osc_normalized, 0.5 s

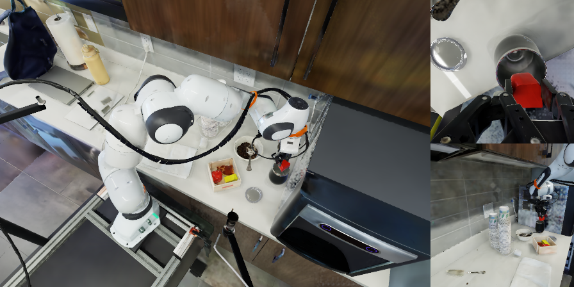R 487 -420 170, -3 -10 -100, 91 -41 2, 40. Camera -139 -475 1106, 47 31 -82, 56 -83 0

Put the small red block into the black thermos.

[0.006, 0.000, -0.220, 0.000, 0.000, 0.000, 1.00]
